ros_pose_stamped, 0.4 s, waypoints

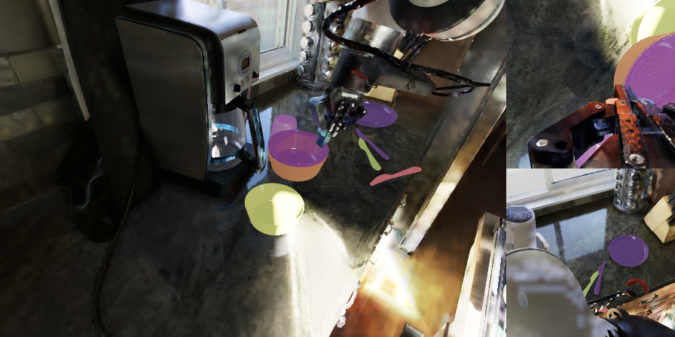R 458 79 146, 14 21 -97, 45 86 25, 3. Camera 264 531 430, 51 -61 -61, -76 -65 2
pose: {position: {x: 0.4583, y: 0.0788, z: 0.1464}, orientation: {x: 0.238, y: 0.963, z: 0.119, w: 0.041}}
gripper: {position: 0.0034}

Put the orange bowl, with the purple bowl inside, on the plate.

pose: {position: {x: 0.4229, y: -0.0906, z: 0.1402}, orientation: {x: 0.424, y: 0.897, z: 0.111, w: 0.052}}
gripper: {position: 0.0005}
